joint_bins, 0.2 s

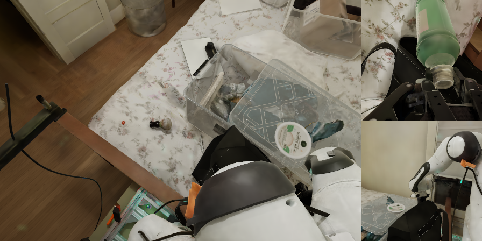R joints -1 5 -37 -138 8 121 -145, 315 -231 188, -23 27 -93, -96 -23 17, 32. Camera 84 53 965, 35 24 -91, 57 -82 0

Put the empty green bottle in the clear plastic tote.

128 128 128 127 128 129 128 92
